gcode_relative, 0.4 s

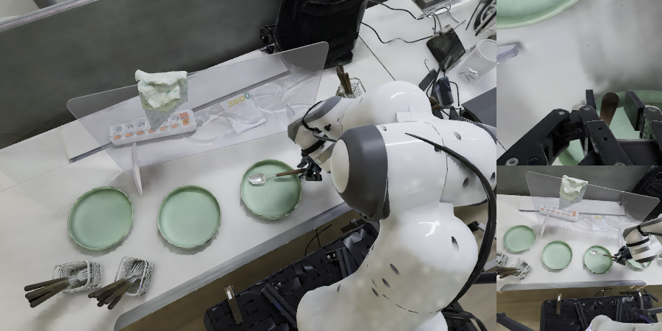R 404 -166 47, 11 29 -95, -93 36 1, 36. Camera 138 173 1039, 34 -17 -92, -45 -89 0

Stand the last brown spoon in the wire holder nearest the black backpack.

G91 G1 X0.0 Y-0.1 Z-0.1 A0.0 B0.0 C0.0 S36.4
